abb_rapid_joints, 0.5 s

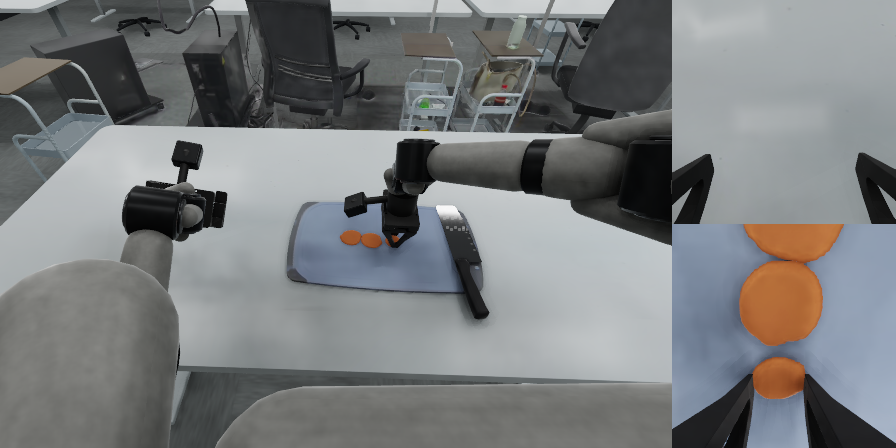R joints -60 19 -75 -75 4 50 -56, 536 -72 21, 1 0 -100, 100 -8 1, 31. L joints 8 24 13 -132 6 69 -8, 558 335 102, 76 16 -63, 1 -97 -23, 89. Torso joints 598. Base. Camera 64 60 548, 70 -1 -72, -1 -100 0
T_ROB_R: MoveAbsJ [-60.5,18.5,-74.9,-74.9,3.7,49.7,-55.6], vmax, fine, tool0;
T_ROB_R: g_MoveTo 31.4;
T_ROB_L: MoveAbsJ [7.9,24.2,13.3,-132.1,5.9,69.2,-8.3], vmax, fine, tool0;
T_ROB_L: g_MoveTo 89.5;
Set_torso [598.2];
Set_base [0.0,0.0,0.0];

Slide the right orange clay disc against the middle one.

T_ROB_R: MoveAbsJ [-60.5,17.9,-74.7,-74.5,3.6,50.1,-55.6], vmax, fine, tool0;
T_ROB_R: g_MoveTo 27.5;
T_ROB_L: g_MoveTo 89.4;
